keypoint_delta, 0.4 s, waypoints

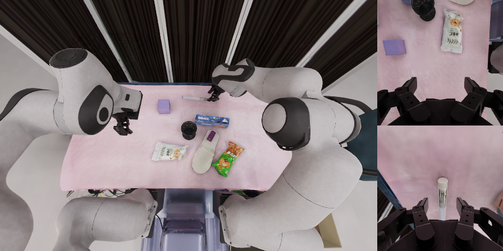R 134 806 532, -47 88 6, -12 0 -99, 52. L -233 541 234, 1 100 1, -7 1 -100, 85. Camera 863, 0 93 37, 100 1 0

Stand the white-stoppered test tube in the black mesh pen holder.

R461529503502500505501500496
